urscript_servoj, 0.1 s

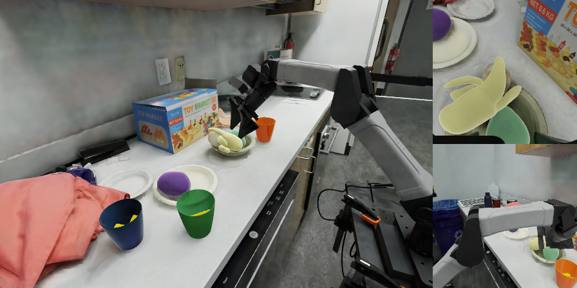R joints -30 138 141 -67 -44 -62, 508 -194 65, 62 44 -65, 64 -76 9, 74. Camera 288 473 374, 37 -81 -45, -92 -39 -5
servoj([-0.5299, 2.4108, 2.4602, -1.1763, -0.7633, -1.0867])
rq_move(0)

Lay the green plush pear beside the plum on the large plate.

servoj([-0.5272, 2.4387, 2.4305, -1.1293, -0.7757, -1.0743])
